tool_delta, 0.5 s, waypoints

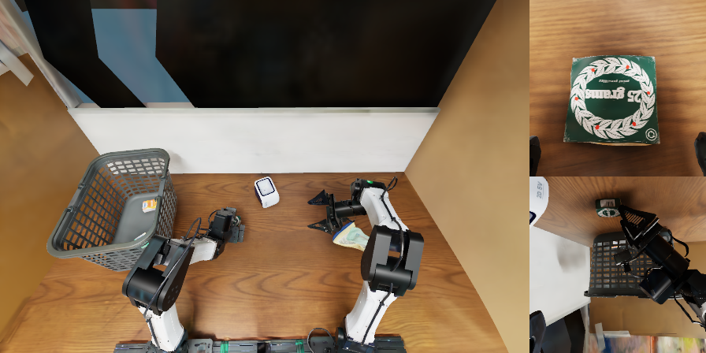R 173 662 419, -88 47 12, -14 0 -99, 95. L -137 831 454, 10 72 69, 99 0 -15, 90. Camera 871, 1 74 67, 100 -1 0

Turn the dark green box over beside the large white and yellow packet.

R500500500500500500501 L512499546500503500501
